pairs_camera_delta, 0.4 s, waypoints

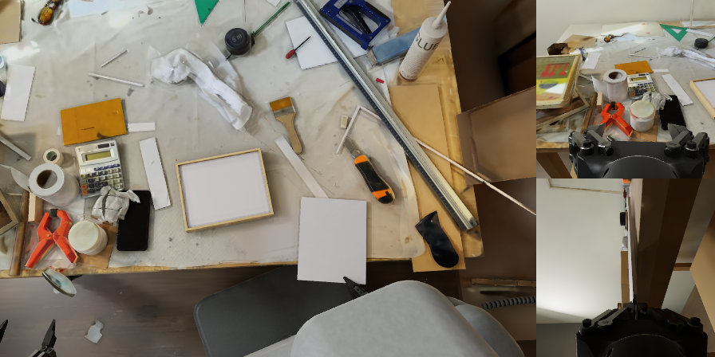R 186 242 1166, -70 -68 21, 1 29 96, 4. L -447 271 916, -1 -62 78, 100 -1 1, 89. Camera 1193, 0 -28 -96

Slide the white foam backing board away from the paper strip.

R: position x=+42 y=-1 z=+2 rotation rx=+0.0 ry=-3.1 rz=-10.9 grip=-4
